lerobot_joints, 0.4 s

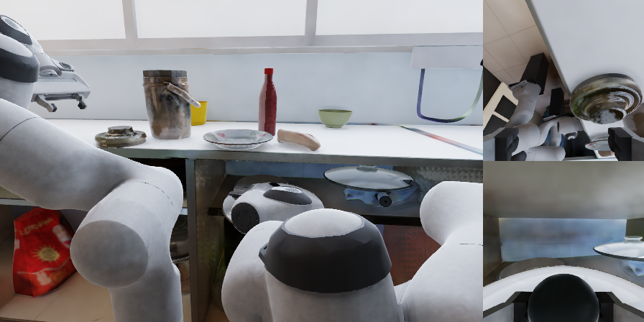R joints -46 -90 103 -143 9 177 138, 444 67 520, 97 -21 -13, -21 -98 -1, 49. L joints -83 -57 89 -63 20 48 -19, 371 650 776, -20 -66 -72, 95 -30 0, 78. Camera -387 71 839, 96 11 -26, 11 -99 0
{"right_j1.pos": -45.7, "right_j2.pos": -90.3, "right_j3.pos": 103.5, "right_j4.pos": -142.9, "right_j5.pos": 9.4, "right_j6.pos": 177.3, "right_j7.pos": 137.8, "right_grip.pos": 62, "left_j1.pos": -83.1, "left_j2.pos": -57.4, "left_j3.pos": 88.7, "left_j4.pos": -63.4, "left_j5.pos": 20.4, "left_j6.pos": 47.8, "left_j7.pos": -19.0, "left_grip.pos": 100}

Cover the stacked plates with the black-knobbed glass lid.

{"right_j1.pos": -58.5, "right_j2.pos": -91.4, "right_j3.pos": 101.9, "right_j4.pos": -132.5, "right_j5.pos": 7.9, "right_j6.pos": 179.4, "right_j7.pos": 136.9, "right_grip.pos": 8, "left_j1.pos": -83.1, "left_j2.pos": -57.4, "left_j3.pos": 88.7, "left_j4.pos": -63.4, "left_j5.pos": 20.4, "left_j6.pos": 47.8, "left_j7.pos": -19.0, "left_grip.pos": 100}
